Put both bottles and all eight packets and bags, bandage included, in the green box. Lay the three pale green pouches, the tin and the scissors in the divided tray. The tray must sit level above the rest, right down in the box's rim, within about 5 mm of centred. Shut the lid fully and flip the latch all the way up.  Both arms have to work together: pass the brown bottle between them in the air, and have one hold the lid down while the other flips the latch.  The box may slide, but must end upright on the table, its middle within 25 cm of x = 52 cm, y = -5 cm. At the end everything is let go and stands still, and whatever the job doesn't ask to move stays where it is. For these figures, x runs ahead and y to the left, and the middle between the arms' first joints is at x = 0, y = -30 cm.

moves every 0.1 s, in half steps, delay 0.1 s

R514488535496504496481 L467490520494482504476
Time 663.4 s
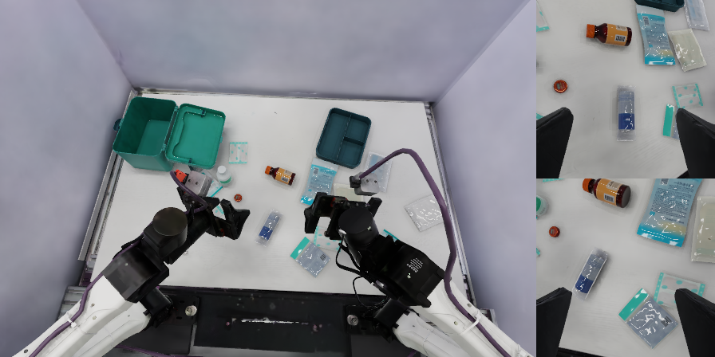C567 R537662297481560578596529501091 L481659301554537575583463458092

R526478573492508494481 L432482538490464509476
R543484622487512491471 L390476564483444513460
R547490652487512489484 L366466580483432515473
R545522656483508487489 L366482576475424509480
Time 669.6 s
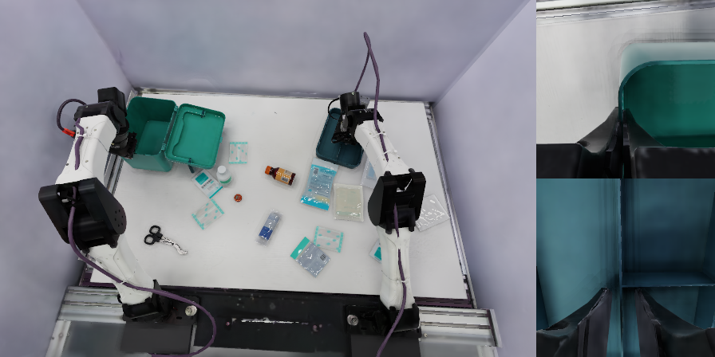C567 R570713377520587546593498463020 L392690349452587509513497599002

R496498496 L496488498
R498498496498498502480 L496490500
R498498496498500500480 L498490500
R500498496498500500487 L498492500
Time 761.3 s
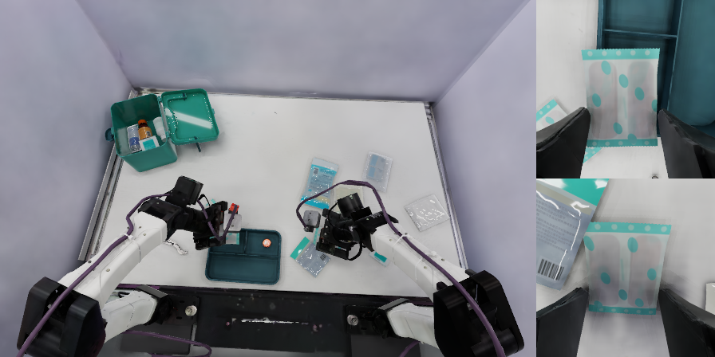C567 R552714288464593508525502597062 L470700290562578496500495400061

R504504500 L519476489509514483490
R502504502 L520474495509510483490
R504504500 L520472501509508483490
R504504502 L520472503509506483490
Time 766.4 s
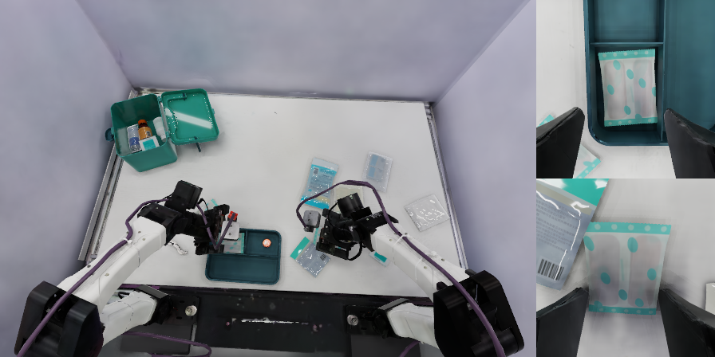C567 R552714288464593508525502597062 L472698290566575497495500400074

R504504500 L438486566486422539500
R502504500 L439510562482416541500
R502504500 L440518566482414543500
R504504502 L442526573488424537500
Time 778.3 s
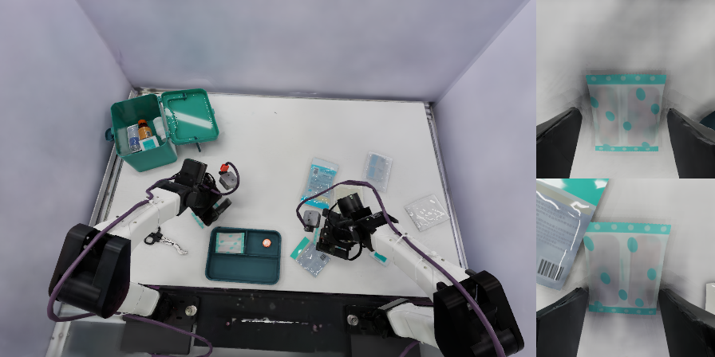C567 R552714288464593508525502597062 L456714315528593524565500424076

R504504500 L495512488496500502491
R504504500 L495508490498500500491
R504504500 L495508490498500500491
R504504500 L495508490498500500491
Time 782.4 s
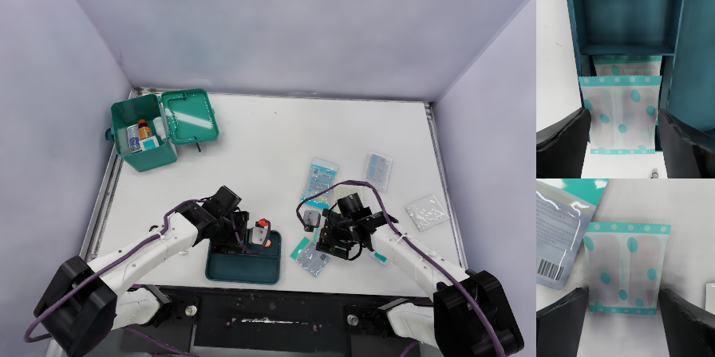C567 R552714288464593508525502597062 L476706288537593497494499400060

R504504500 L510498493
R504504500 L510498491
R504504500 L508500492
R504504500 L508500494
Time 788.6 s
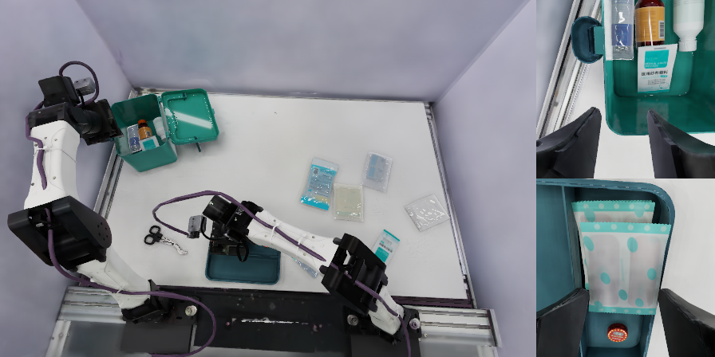C567 R478707288465594500502500600061 L388673359486582555594494533042

R489494491 L473504510502492504500
R489494491 L473504510500492504500
R489494491 L474506505500494504500
R492494492 L474506505500494502500
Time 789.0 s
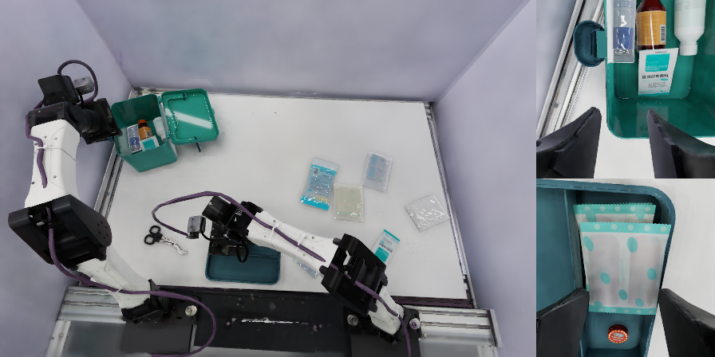C567 R478707288465594500501500600061 L387673360485582555594494534042

R494494496 L478506503500494502500
R496494500 L484502503
R496494502 L494500504
R496494502 L500496506
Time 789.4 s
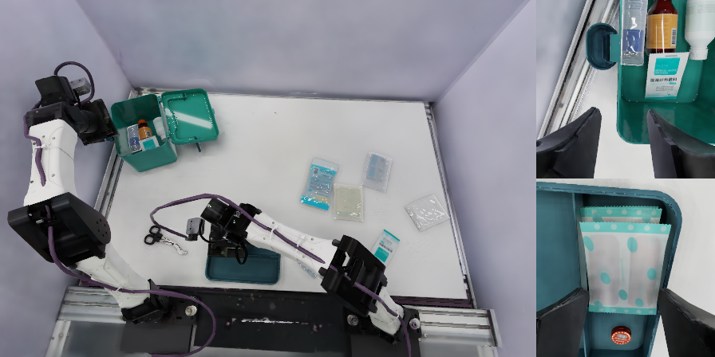C567 R477707287465594500501500600061 L384674360483582554593495537042

R496494502 L500496506
R496494502 L502496506
R496494502 L502498504
R496494502
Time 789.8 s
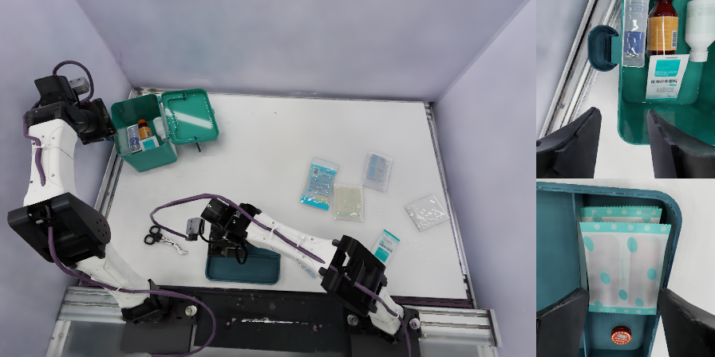C567 R477707287465594500501500600061 L384674360482582554593496537042

R496494502
R498496502
hold
hold
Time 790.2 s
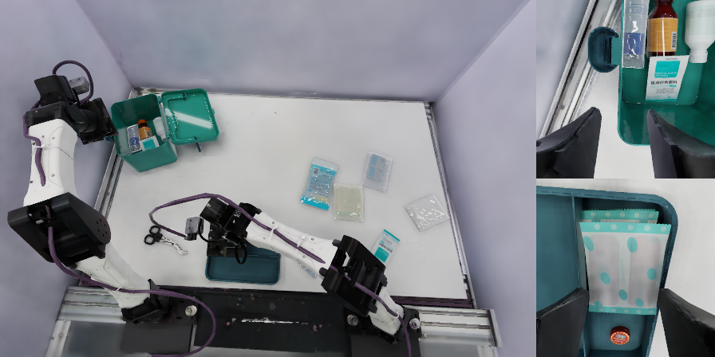C567 R476706287464593500501500600061 L383674360482582555593496537042

hold
L494520506500508500500
L489540515500514500500
L491556515500514500500
L492568508498512498500
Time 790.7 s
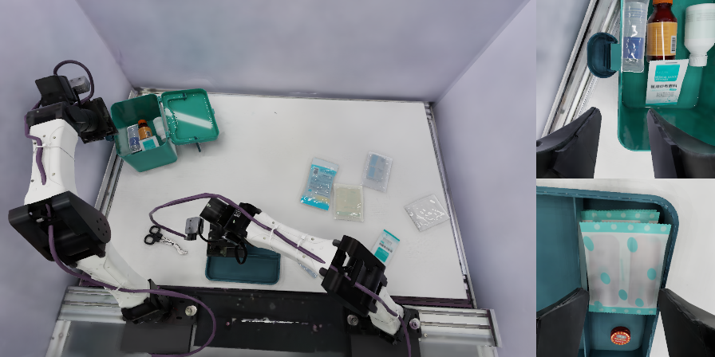C567 R476706287464593500501500600061 L383675362483581556593496535042

L498564498496508498500
L502556496498508498500
L502546496498506498500
L504544494498506498500
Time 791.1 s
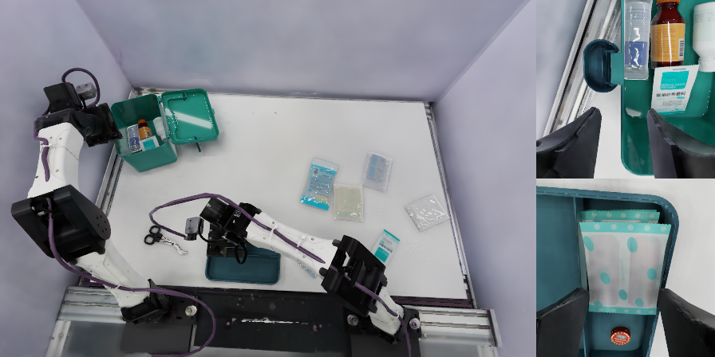C567 R476706287464593500501500600061 L382684363484582556594495533042

L502536494
L502536492
L504532492498506498500
L503526490496506498500
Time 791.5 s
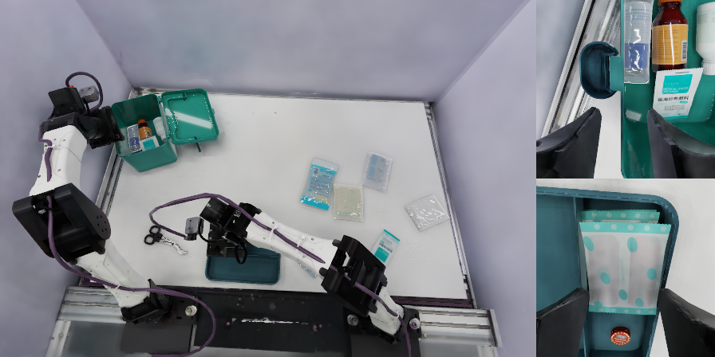C567 R476706287464593500501500600061 L382686364484581557594495533042

L503524488496506498500
L503520488496504498500
L503520488496504498460
L503520486496504498460
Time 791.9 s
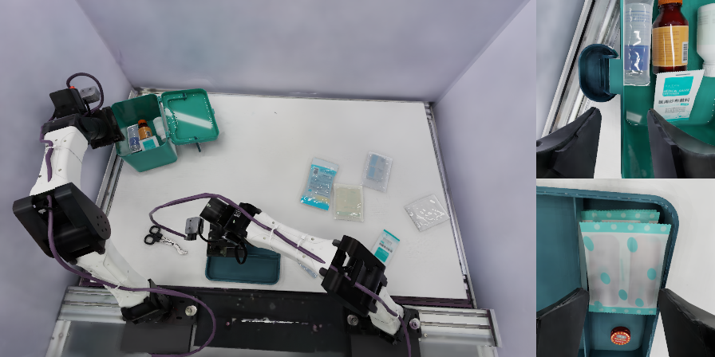C567 R476706287464593500501500600061 L382687364484581557594495533036

L503516488496504498472
L501510490
L501510490
L501510490
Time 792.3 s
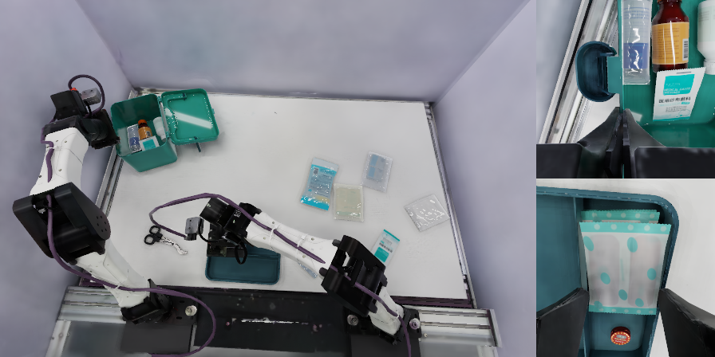C567 R476706287464593500501500600061 L382688364485581557595495532002

L501510490
L501510490
L501510490
L501510490
L501510490
L501510490
L501510490
L501510490
R500500500500500500514 L501510490
R500500500500500500511 L501510490
R500500500500500500509 L501510490
L501510490
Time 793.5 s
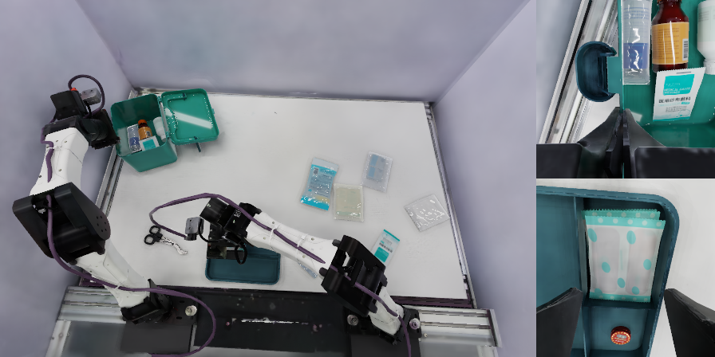C567 R476706287464593500501500600072 L382688364485581557595495532002

L501510490
L501510490
L501510490
L501510490
R512468499500504500500 L501510490
R522436501500508500500 L501510490
R574424502500534500506 L501510490
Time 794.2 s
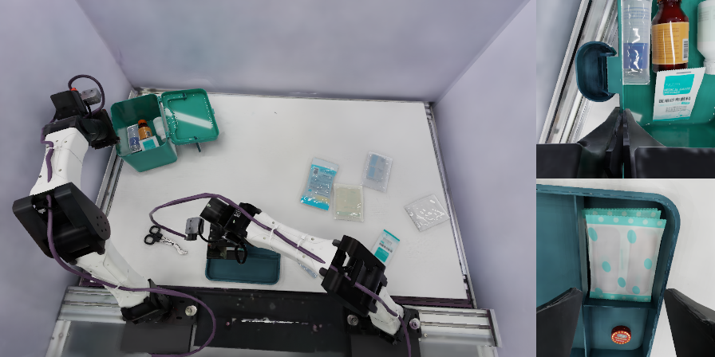C567 R477706286465594499501501600072 L382688364485581557595495532002

R617412507502560504506 L501510490
R657418511506580506509 L501510490
R665434521510588507505 L501510490
R650464523512594507500 L501510490
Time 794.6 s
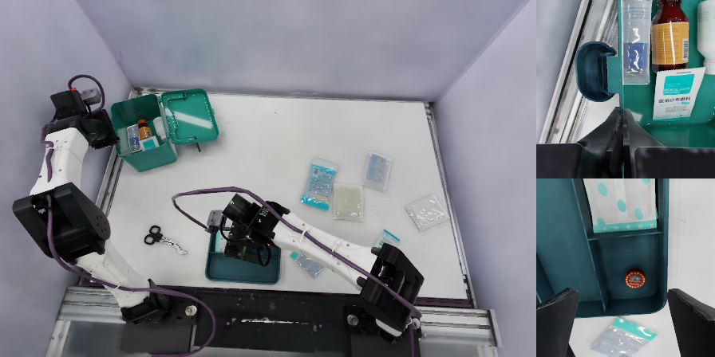C567 R496697285468595505524503597079 L382688364485581557595495532002

R639490522510596505500 L501510490
R639502522510600503500 L501510490
R644504524512602503500 L501510490
R646500524514604503500 L501510490
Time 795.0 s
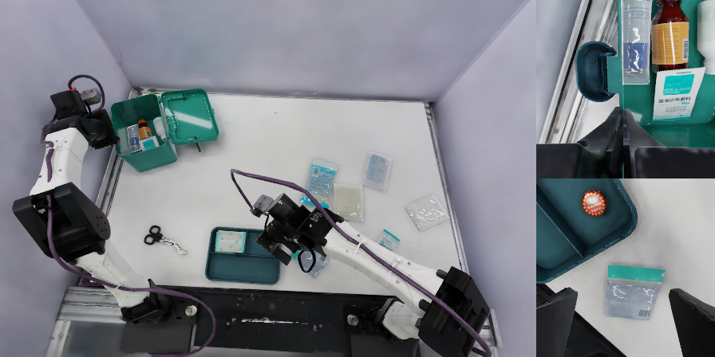C567 R519695285474595519564502577081 L382688364485581557595495532002

R646500524514604503500 L501510490
R641502522514602501500 L501510490
R639506518512602499500 L501510490
R637510512512600497500 L501510490
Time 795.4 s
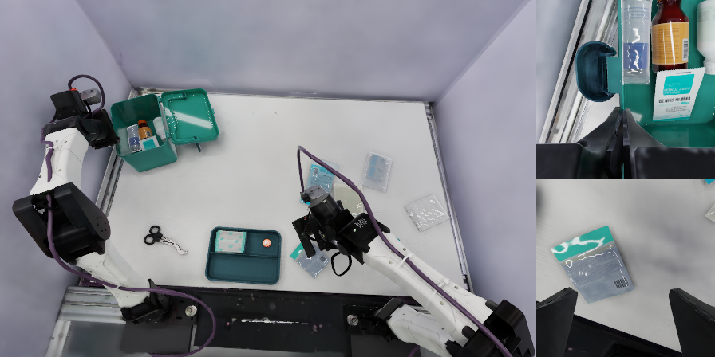C567 R541695287486594532593501537081 L382688364485581557595495532002

R639512508510600495500 L501510490
R638514502508600494500 L501510490
R638516498506600494500 L501510490
R648526495504586492500 L501510490
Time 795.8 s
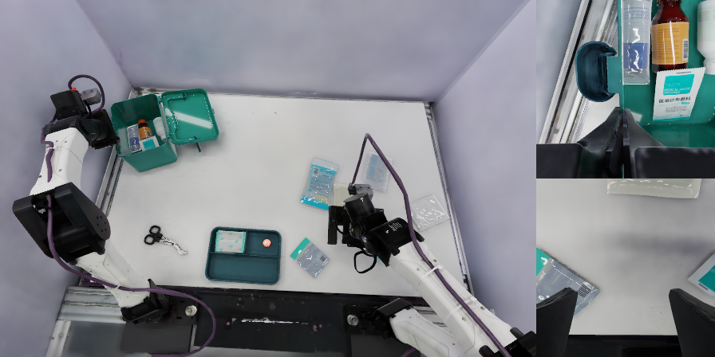C567 R561696289503593537599501489081 L382688364485581557595495532002

R660534493502572492500 L501510490
R654538491502556492500 L501510490
R636536498506542492500 L501510490
R595526507508524494500 L501510490
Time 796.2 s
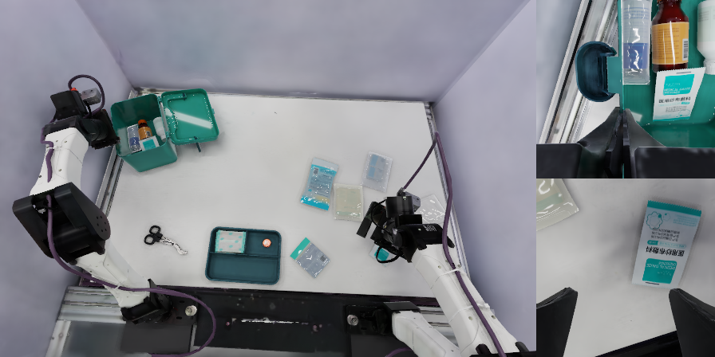C567 R584701287519593530586499449081 L382688364485581557595495532002

R567520512508512494500 L501510490
R541514514506504494500 L501510490
R529514510504500494500 L501510490
R518512505504500494500 L501510490
